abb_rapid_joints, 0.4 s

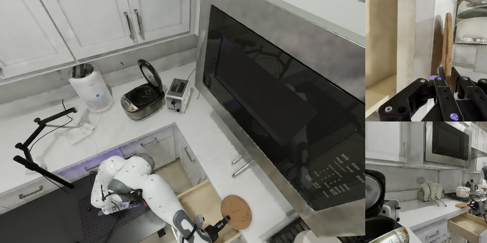R joints -27 29 -33 -117 108 110 -50, 520 -459 34, 94 12 -32, 32 5 95, 11. Camera 245 -450 1136, 27 52 -81, 88 -47 -1
MoveAbsJ [-27.0,29.2,-33.1,-116.8,107.7,109.8,-49.7], vmax, fine, tool0;
g_MoveTo 11.2;

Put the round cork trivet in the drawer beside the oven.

MoveAbsJ [-24.1,22.7,-34.9,-118.5,102.2,115.4,-43.8], vmax, fine, tool0;
g_MoveTo 0.3;
